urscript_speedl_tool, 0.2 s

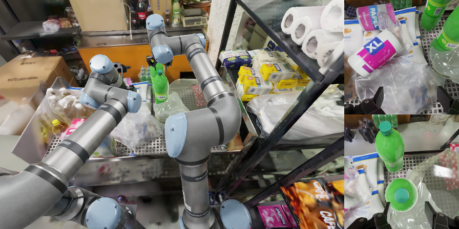R -74 560 836, 0 94 34, 100 0 -1, 60. L -266 617 668, 0 91 42, 100 0 -1, 87. Camera 940, -1 76 65, 100 2 0

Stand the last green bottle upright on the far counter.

speedl(in_tool([0.003, 0.031, -0.051, 0.00, 0.00, 0.00]), a=5) # right
rq_move(80) # right
speedl(in_tool([0.000, 0.000, 0.000, 0.00, 0.00, 0.00]), a=5) # left
rq_move(0) # left
